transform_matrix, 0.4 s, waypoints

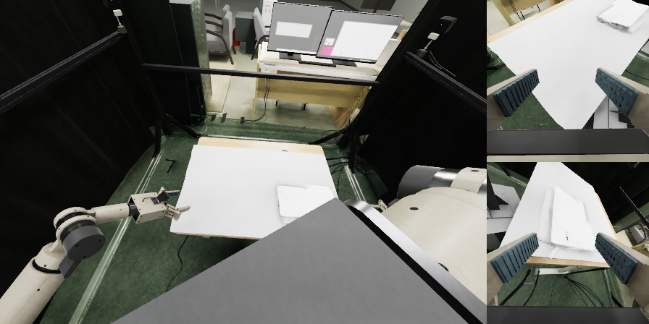R 106 -593 100, 70 50 -50, 71 -49 50, 75. L 464 27 132, 18 -72 -67, -97 -24 0, 75. Base. Head -27 52. Camera 117 -23 743, 53 -32 -78, -46 -89 5
right matrix: -0.004 0.713 0.702 0.106 0.710 -0.492 0.503 -0.593 0.704 0.500 -0.504 0.100; gripper: 0.075
left matrix: 0.159 -0.970 0.182 0.464 -0.652 -0.242 -0.719 0.027 0.741 -0.004 -0.671 0.132; gripper: 0.075
base: 0.000 0.000 0.000
head: -0.470 0.909

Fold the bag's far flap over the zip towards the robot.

right matrix: 0.000 0.717 0.697 0.086 0.711 -0.490 0.504 -0.613 0.703 0.496 -0.509 0.124; gripper: 0.076
left matrix: 0.160 -0.970 0.182 0.464 -0.652 -0.242 -0.719 0.027 0.742 -0.003 -0.671 0.132
base: 0.000 0.000 -0.001
